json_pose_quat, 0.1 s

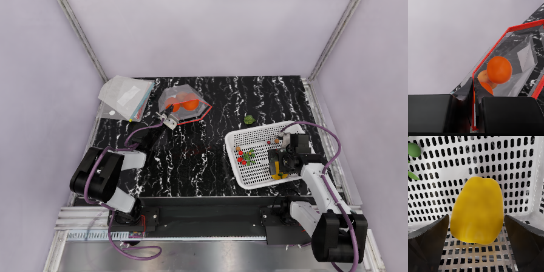R 189 -302 58, 44 6 -90, 11 -99 -1, 85. L 397 157 215, 83 -54 15, -36 -73 -59, 1. Camera -176 13 948, 51 1 -86, 0 -100 -1
{"right": {"position": [0.189, -0.302, 0.058], "rotation": [0.020, -0.973, -0.053, -0.226], "gripper": 0.085}, "left": {"position": [0.397, 0.157, 0.215], "rotation": [0.023, -0.535, 0.370, -0.759], "gripper": 0.001}}

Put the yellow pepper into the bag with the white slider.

{"right": {"position": [0.203, -0.304, 0.049], "rotation": [0.011, -0.968, -0.040, -0.246], "gripper": 0.086}, "left": {"rotation": [0.024, -0.535, 0.370, -0.759], "gripper": 0.000}}
